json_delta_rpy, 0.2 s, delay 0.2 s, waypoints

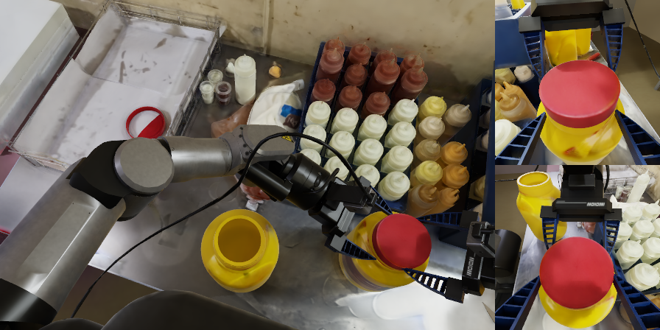R 361 -280 245, 9 81 -59, 99 -11 0, 95. L 372 -214 213, -18 -92 -36, -98 19 0, 94. Camera 133 -23 925, 39 13 -91, 31 -95 0

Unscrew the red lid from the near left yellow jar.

{"right": {"position": {"x": -0.2, "y": 1.5, "z": 8.5}, "rotation": {"roll": -0.1, "pitch": -0.1, "yaw": 0.5}, "grip": 0.54}, "left": {"position": {"x": -0.2, "y": -0.4, "z": 0.0}, "rotation": {"roll": -0.2, "pitch": -0.2, "yaw": 0.1}, "grip": 0.54}}
